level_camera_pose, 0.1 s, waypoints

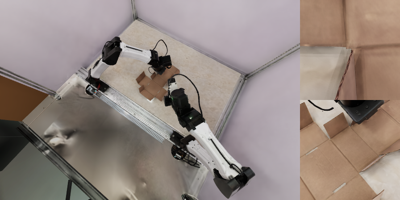R 111 611 240, -19 61 77, 97 0 24, 0. L 82 797 506, 22 91 34, 74 7 -66, 21. Camera 819, 0 96 30, 100 0 0
R528653310481561577597500524000 L521699376522591534574507434021

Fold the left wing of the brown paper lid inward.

L525697377529589534575501433021
